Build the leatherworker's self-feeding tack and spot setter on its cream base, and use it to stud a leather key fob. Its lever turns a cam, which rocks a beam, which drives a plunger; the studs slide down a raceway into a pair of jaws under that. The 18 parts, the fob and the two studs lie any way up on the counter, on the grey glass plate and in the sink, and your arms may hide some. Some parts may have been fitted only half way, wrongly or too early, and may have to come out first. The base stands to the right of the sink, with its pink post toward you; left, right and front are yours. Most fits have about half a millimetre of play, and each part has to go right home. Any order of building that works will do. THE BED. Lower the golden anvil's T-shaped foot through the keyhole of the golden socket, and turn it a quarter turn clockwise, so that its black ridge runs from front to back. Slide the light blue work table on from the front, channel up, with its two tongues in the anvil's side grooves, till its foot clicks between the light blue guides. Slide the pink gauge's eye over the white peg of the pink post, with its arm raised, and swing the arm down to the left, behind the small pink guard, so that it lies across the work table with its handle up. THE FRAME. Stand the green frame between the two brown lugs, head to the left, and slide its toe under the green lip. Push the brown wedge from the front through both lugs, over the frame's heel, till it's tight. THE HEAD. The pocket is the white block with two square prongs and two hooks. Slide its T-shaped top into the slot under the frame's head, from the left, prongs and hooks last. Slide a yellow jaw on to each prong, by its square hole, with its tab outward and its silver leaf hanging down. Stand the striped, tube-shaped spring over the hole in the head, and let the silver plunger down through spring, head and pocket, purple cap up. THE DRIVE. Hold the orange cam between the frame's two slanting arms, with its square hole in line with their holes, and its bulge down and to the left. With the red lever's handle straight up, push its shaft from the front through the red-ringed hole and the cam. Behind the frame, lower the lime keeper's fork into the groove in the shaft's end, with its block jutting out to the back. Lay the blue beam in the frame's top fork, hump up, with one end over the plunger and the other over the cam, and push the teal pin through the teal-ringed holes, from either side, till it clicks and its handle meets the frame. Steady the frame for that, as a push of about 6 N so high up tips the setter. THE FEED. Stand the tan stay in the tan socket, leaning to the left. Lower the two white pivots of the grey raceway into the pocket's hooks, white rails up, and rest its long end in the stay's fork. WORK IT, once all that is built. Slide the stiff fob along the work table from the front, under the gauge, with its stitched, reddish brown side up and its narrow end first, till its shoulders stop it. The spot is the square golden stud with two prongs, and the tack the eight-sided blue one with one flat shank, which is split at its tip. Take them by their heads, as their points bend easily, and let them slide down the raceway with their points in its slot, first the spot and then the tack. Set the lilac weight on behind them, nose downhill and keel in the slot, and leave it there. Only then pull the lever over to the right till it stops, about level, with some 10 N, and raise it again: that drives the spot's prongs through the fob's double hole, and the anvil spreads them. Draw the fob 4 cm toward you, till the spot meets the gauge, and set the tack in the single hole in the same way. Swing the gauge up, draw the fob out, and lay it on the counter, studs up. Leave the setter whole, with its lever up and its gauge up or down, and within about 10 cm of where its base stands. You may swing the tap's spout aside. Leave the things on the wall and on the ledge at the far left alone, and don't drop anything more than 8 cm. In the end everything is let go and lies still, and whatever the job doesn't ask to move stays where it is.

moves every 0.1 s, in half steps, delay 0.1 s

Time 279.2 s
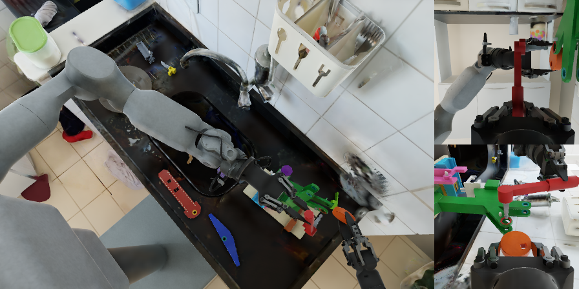C570 R580672266481511597491401510054e540598165 L556653260575487435566500575019e423635343

R499506496
R502502496
R501502499
hold
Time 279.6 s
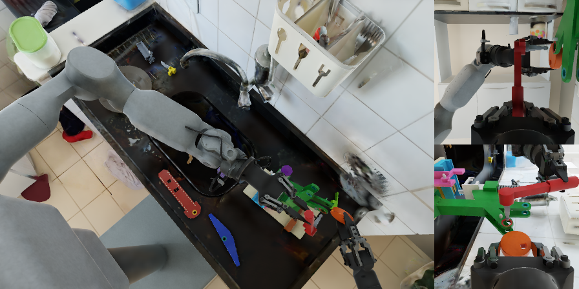C570 R580673265481510598493401509054e540599165 L556653260575487435566500575019e423635343

hold
hold
hold
hold
R499502499
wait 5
R501502499
R499504501
R497504503
R494504505
R494504508
